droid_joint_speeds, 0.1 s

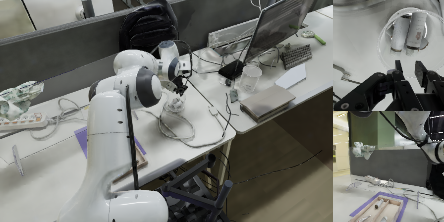R joints -25 57 -23 -77 13 138 27, 553 -545 101, -1 -23 -97, 96 27 -8, 27. Camera -211 -25 981, 58 -33 -75, -50 -87 0

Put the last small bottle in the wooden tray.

[-0.02, 0.07, 0.01, 0.06, 0.02, 0.02, -0.01, 0.70]
